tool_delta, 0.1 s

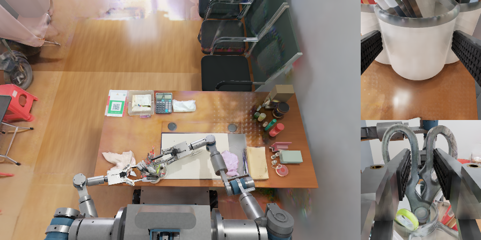R -146 1189 278, -92 -1 -39, -39 1 92, 25. L -216 1314 246, 91 34 24, 26 0 -97, 73. Camera 1365, 0 91 41, 100 0 0

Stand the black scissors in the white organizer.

R498500500499500500475 L500500500500500500482
